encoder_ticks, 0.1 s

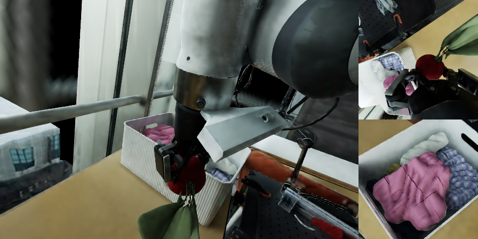R joints 18 16 12 -122 -17 128 65, 482 236 187, -3 -21 -98, 39 90 -21, 63. Camera 400 523 405, 39 -86 -33, -84 -48 25
2247,2232,2190,665,1850,3503,2784,63

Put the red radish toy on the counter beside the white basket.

2254,2311,2185,691,1826,3551,2816,23
